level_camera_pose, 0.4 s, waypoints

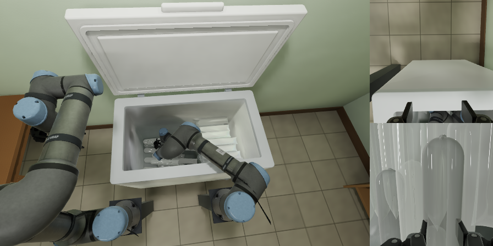R -90 1594 340, 6 91 -42, 2 42 91, 38. L -434 778 228, 0 100 0, -10 0 99, 64. Camera 1688, 5 92 39, 100 -5 0
R477899335506591458502542591038 L391694307500600500490500599064

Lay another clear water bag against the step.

R507893350506599490511509599000
